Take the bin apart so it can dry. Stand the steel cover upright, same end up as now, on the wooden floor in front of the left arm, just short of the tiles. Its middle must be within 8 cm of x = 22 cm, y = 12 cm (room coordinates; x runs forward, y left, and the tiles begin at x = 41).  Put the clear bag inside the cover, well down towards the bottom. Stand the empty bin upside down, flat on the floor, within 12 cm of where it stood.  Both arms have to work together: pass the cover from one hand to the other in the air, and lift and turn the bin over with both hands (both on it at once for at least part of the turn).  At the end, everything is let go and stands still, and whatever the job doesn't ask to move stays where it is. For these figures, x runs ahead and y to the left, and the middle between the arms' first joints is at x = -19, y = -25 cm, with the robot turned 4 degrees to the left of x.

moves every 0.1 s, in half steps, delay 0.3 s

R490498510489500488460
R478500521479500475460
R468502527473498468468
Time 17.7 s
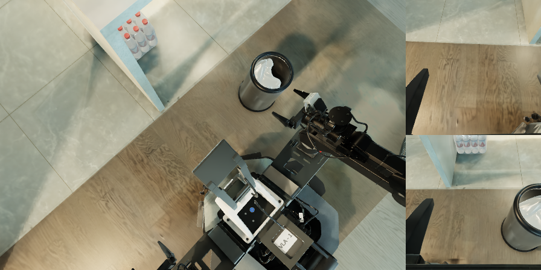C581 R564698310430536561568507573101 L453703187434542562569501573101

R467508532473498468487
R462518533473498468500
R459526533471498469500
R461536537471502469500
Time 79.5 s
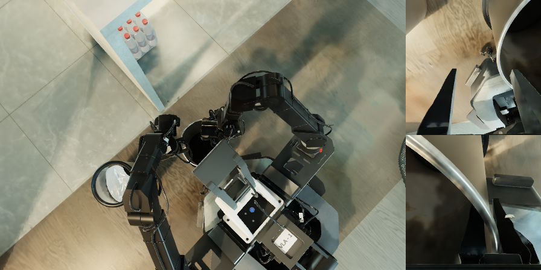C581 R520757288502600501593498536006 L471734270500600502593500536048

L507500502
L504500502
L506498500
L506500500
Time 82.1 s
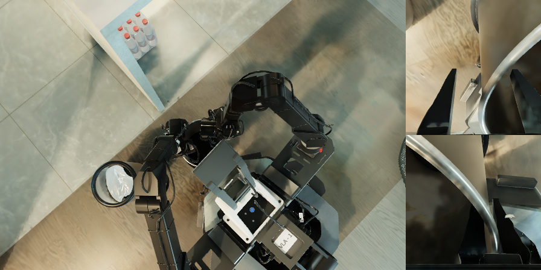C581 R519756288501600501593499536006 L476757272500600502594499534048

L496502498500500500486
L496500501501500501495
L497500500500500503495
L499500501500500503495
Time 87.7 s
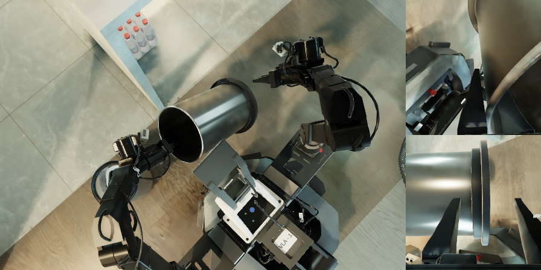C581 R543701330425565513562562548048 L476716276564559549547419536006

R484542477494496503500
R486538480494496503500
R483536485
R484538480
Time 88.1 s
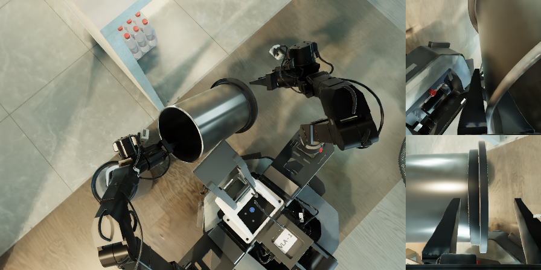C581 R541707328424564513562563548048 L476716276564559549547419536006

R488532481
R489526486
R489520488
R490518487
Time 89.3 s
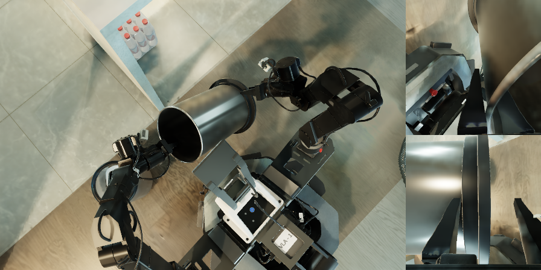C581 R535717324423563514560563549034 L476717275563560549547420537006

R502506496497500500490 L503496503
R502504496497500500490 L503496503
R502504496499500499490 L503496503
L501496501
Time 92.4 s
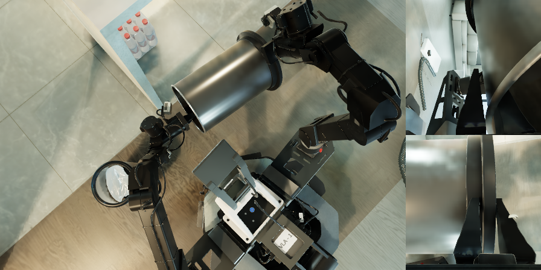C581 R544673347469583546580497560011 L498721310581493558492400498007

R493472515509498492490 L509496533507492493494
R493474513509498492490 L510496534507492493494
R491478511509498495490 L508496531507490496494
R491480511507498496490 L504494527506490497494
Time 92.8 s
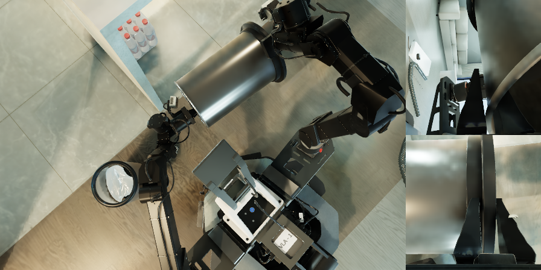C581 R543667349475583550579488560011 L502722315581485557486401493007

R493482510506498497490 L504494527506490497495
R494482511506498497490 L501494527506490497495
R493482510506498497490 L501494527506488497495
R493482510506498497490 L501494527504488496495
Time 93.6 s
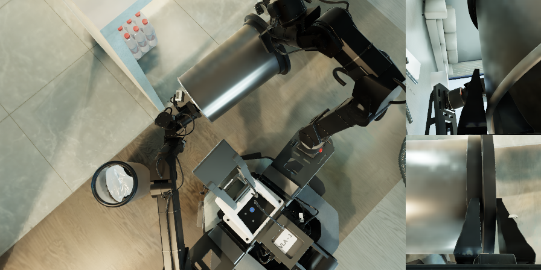C581 R543663351481582554578479559011 L506722320580477555480403488006

R494492505 L490494515500488500495
R494492505 L490494515500488500495
R496494504 L491496514500490500495
L494496511500492500495
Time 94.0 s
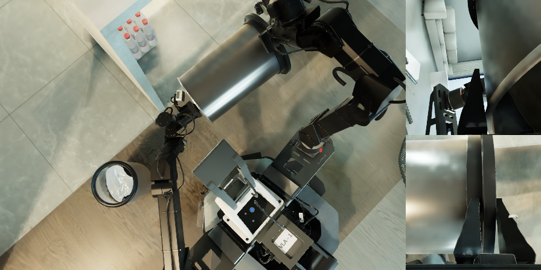C581 R543662351481581555578479559011 L506721320580477555480403487006

L494498508500494500495
L496498507499494499495
L496498507
L497500506
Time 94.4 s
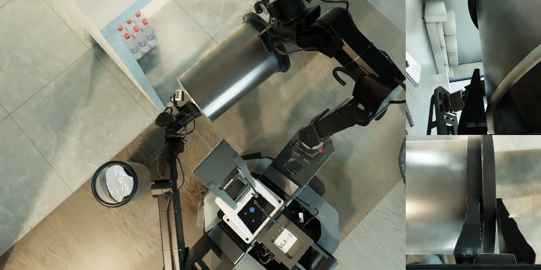C581 R542662352480581556577478560011 L506721321579476556481403486006

L496500504
L497500503
hold
hold
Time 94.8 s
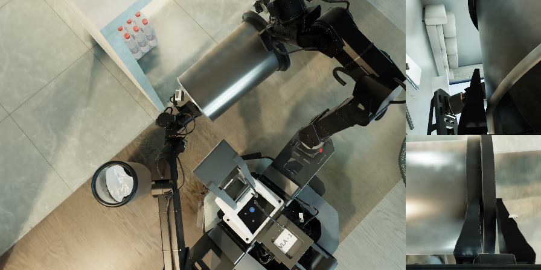C581 R542661352479580556578479559011 L506721321578476558481403486006

L499500501500500500537
L499500501500500500537
L502510493499504501526
L503528492493504501506
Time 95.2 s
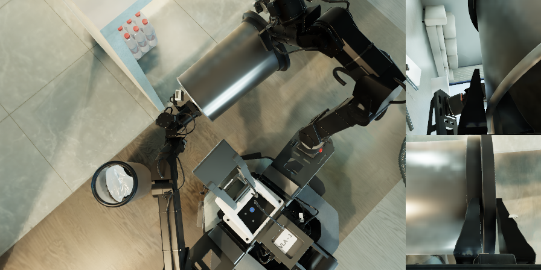C581 R542662352480581556579480558011 L505719322576475560480403485016

R500496500 L500528494493502501500
R500494500 L497526497
R499492501 L496522498
R500492503 L478526482
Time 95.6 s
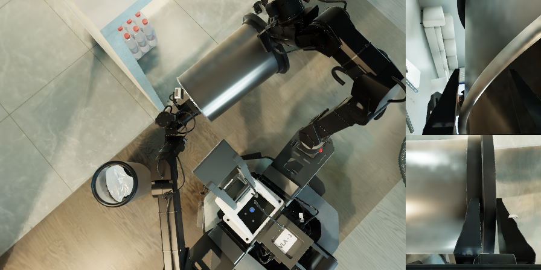C581 R542663352481582554578479559011 L506717322578475557481403483042

R500492503 L457530466
R500492503 L440532460
R499492501 L437528460
R508520509506506492490 L445524459
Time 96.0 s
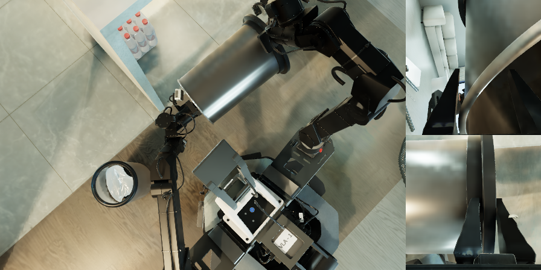C581 R542663351481582554577479560011 L503719319578475557481403484042

R518550516509510478490 L446522457497498503500
R526574516508512468490 L453504453498496516500
R535580519510516461490 L455482452498492527500
R525580512505512468490 L460464449494492528500
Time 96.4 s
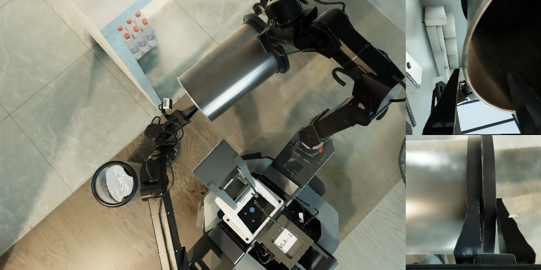C581 R542666352484581557578475557012 L493723311578476558481403485042

R514578509504508472490 L465468448492492527500
R524576513507512469490 L466474447491492528500
R528578512507512466490 L466474447491492528500
R527580511504512466490 L468474445491492528500
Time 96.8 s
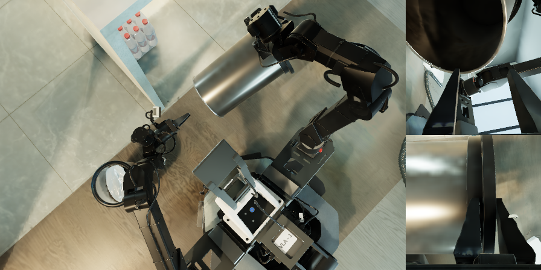C581 R548680356508577564575454546011 L485717302578491562504402481042

R528578512504512466490 L466472447494490528500
R531576512505512468490 L466472447494490528500
R532576511505510468490 L466474447494492528500
R535576511504510466490 L466472447494492528500
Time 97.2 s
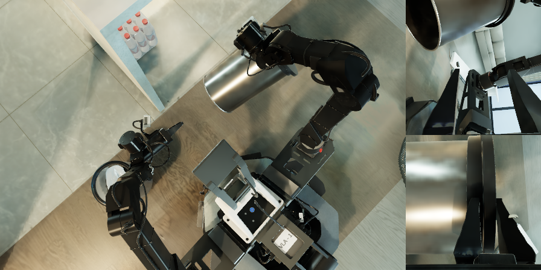C581 R552694360528570566569438537011 L479711292573510567527405484042

R538574511504512466490 L466472447495490530500
R539574512504510469490 L480484464495494515500
R539572512504510469490 L493498484
R541570508502510468490 L500512494
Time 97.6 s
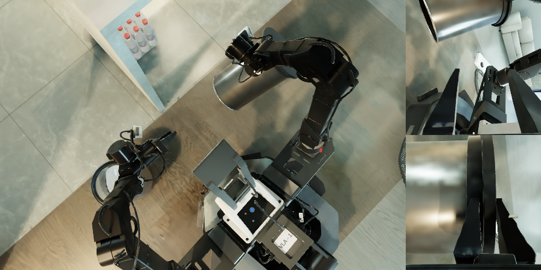C581 R556708363543561566561426528011 L472705283565526572548413488042

R541570508502508468490 L500514494
R541572508501508472490 L499510496
R542570510501508472490 L499510496
R544568508501508472490 L500508497
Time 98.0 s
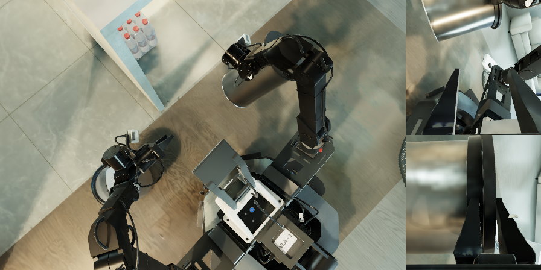C581 R560722366555552566553418521011 L471703281564527572550414488042

R545568507501506472490 L501504499
R544568505499506473490
R544566505499506473490
R544564505501506472490
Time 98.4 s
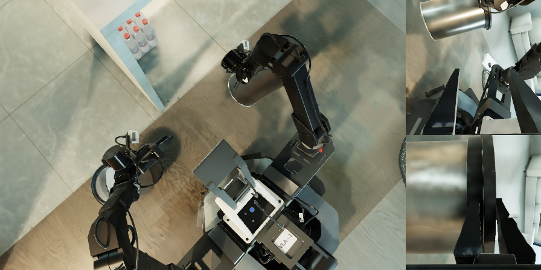C581 R564737369562544565546413516011 L471704281564528572550414490042

R542564507501506472490
R542564507499506473490
R542564507499506473490
R537558504498506474490
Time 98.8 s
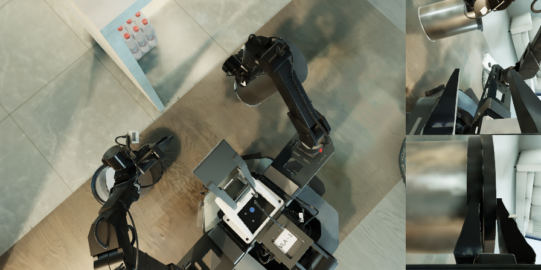C581 R569751372568537563539408511011 L471704281564528572549414490042

R533552499498504477490
R524544496496502482490
R520538492496502484490
R502530484495502486490
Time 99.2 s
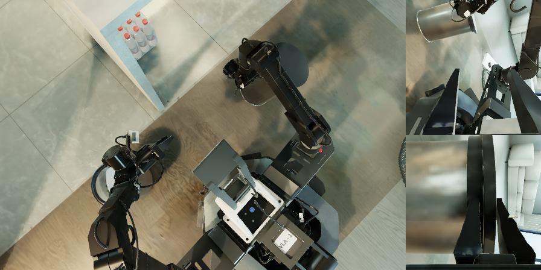C581 R572764375573531561533406509011 L471704281564528572549414490042

R485534476493500490490
R473538471490498490490
R467540468489498494490
R463544466486500497490
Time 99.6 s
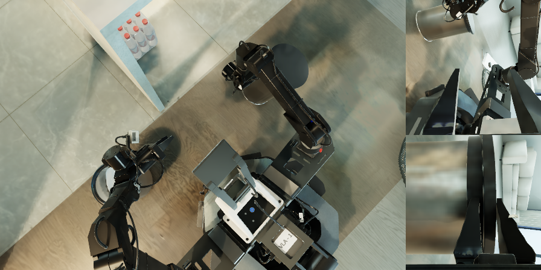C581 R571768375575525561528404505011 L471704281564528572549414490042

R463546464486500497490
R468546464486500497490
R478544465486500497490
R488540467487502495490
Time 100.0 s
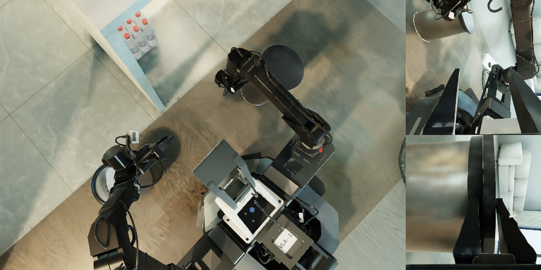C581 R563771373575523562527404504013 L471704281564528572549414490042

R501534472487502495490
R504534472486502494490
R505532473487504495490
R505534470487504495490
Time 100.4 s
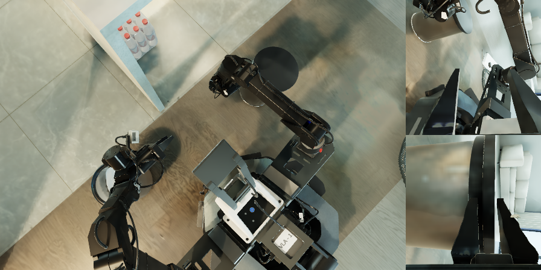C581 R556774371573524564527404504014 L471704281564528572550414490042

R505534470487504495490
R505534470486504494490
R506534472487504495490
R509530472487504495490
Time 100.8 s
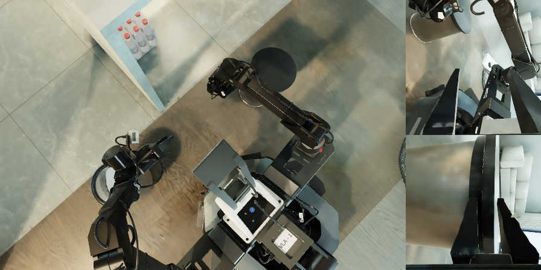C581 R554775370574524564527404504015 L471704281564528572550414490042

R516526474487504495490
R520524475487504495490
R519524476489504494490
R519522476489504494490
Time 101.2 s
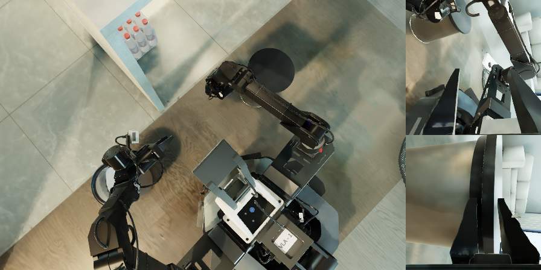C581 R552777370573524564528404505016 L471704281564528572550414490042

R519522476487504493490
R516516482490502495490
R510510490494500497490
R507508493
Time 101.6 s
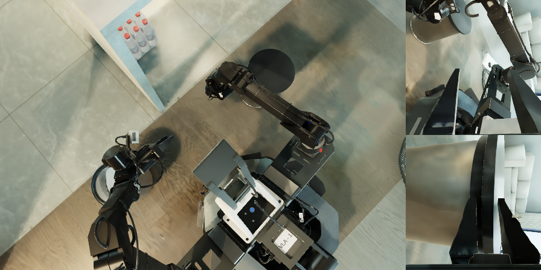C581 R553778368574525562527404507016 L471704281564528572550414490042

R506508495
R506508495
R506508495
R506508495497502497534
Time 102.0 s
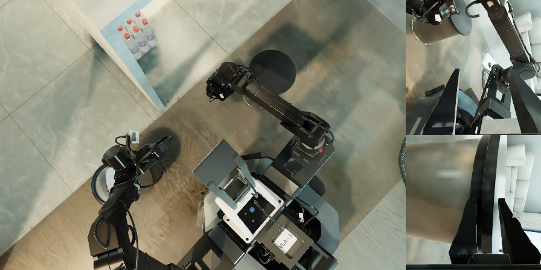C581 R554779367574526562526404508017 L471704281564528572550414490042

R506508495497502497534
R506504497499498496526
R500492506502496496507
R496488507
R494492505
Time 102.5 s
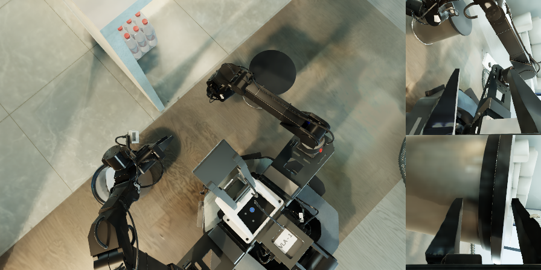C581 R555782365576527559526404511049 L471704281564528572550414490042

R497496503
R475496499496500507500
R451496497488500514500
R438480498485498522500
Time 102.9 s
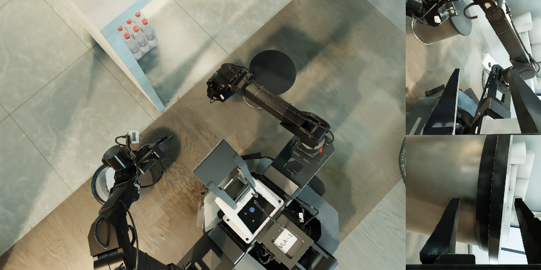C581 R555781366575526560526404510049 L471704281564528572550414490042

R443466498485498525500
R465450500484500526500
R479442498481500526500
R486436497481500526500
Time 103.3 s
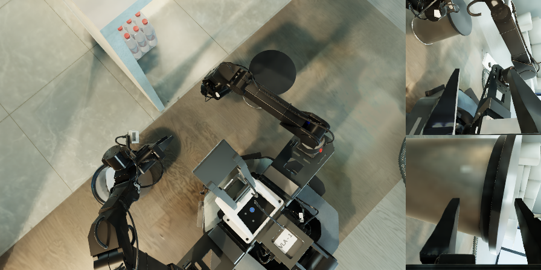C581 R545778366571541557537409520049 L471704281564528572550414490042

R486436500481502526500
R489438500481502526500
R489438500481502526500
R494460500490502515500
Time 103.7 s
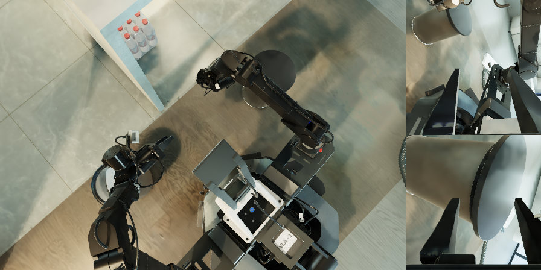C581 R540767365561562549553422533049 L471704281564528572550414490042

R500484503
R504504499
R504504499
R504504499
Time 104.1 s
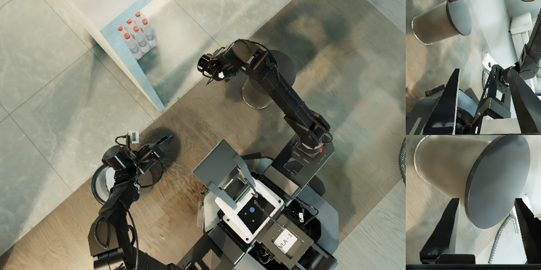C581 R538758365553573543563432538049 L471704281564528572550414490042

hold
hold
hold
hold
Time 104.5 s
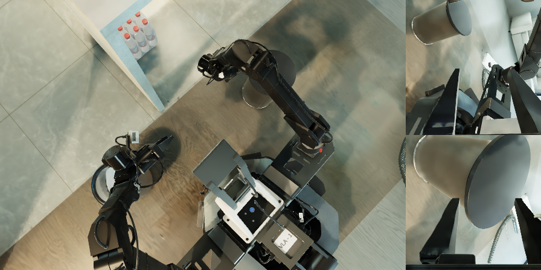C581 R539758365553573543562432538049 L471704281564528572550414490042

hold
hold
hold
hold
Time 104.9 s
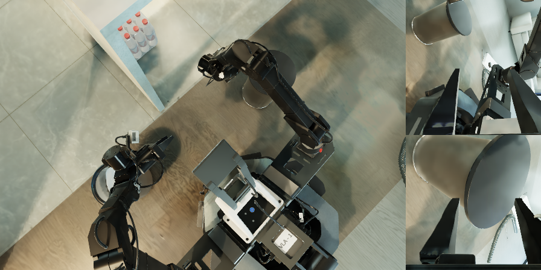C581 R539759365553573543562432538049 L471704281564528572550414490042

hold
hold
hold
hold
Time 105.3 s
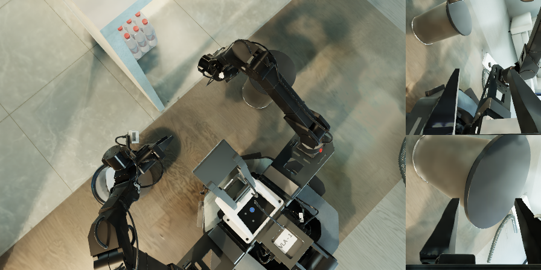C581 R539759365553573543562432539049 L471704281564528572550414490042

hold
hold
hold
hold
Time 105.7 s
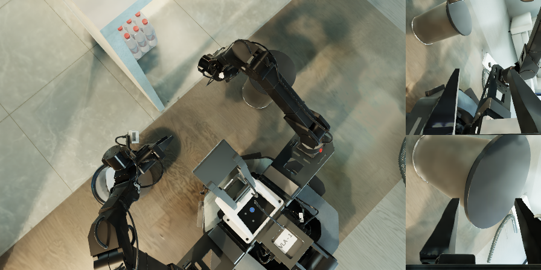C581 R539759365553573543562432539049 L471704281564528572550414490042

done
